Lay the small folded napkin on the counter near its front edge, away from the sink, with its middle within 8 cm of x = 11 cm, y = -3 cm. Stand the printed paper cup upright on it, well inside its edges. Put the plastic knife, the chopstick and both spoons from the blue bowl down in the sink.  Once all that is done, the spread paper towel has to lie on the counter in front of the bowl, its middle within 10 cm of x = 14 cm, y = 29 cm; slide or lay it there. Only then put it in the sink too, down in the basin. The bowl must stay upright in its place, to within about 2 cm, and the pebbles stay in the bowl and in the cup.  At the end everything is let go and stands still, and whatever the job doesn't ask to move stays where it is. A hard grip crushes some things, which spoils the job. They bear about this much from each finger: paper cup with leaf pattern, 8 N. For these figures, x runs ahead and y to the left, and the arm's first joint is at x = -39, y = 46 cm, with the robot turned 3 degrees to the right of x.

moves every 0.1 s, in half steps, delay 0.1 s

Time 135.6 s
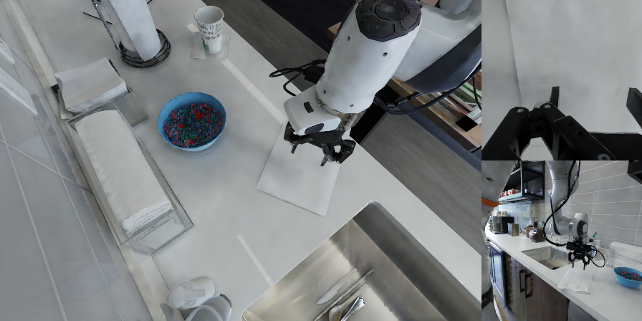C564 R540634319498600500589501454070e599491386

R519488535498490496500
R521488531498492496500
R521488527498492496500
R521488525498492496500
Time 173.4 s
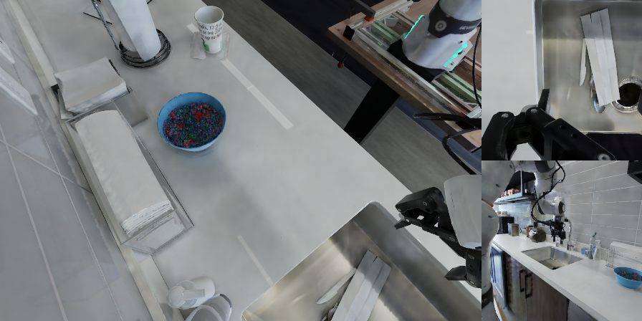C564 R570605263501600500559499419088e610494367

hold
hold
hold
hold
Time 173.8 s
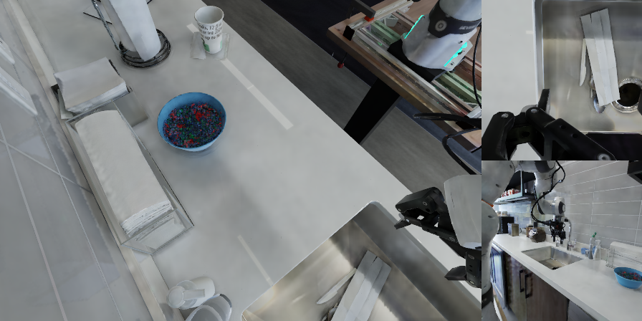C564 R570605263501600500559499419088e610494367

done
